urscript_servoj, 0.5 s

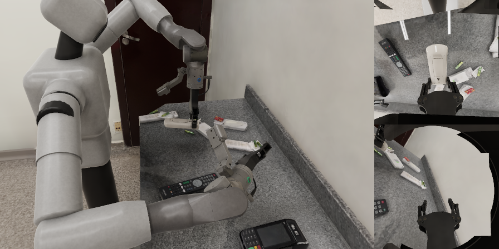R joints 13 69 -16 -90 21 -26 34, 513 -274 166, 65 73 -20, 58 -30 76, 72. L joints -126 13 126 -90 -25 -35 -57, 383 -12 117, -5 -14 -99, 10 98 -15, 49. Camera 190 -812 666, 17 81 -56, 98 -20 1
servoj([0.2217, 1.1964, -0.2852, -1.5764, 0.3689, -0.4596, 0.5928]) # right
rq_move(0) # right
servoj([-2.2030, 0.2313, 2.2026, -1.5771, -0.4282, -0.6084, -0.9902]) # left
rq_move(84) # left

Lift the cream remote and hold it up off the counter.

servoj([0.5270, 1.0190, -0.4010, -1.3218, -0.3155, -1.1850, 0.3200]) # right
servoj([-2.2812, 0.2656, 2.2392, -1.5476, -0.8868, -0.1225, -1.1161]) # left
rq_move(134) # left
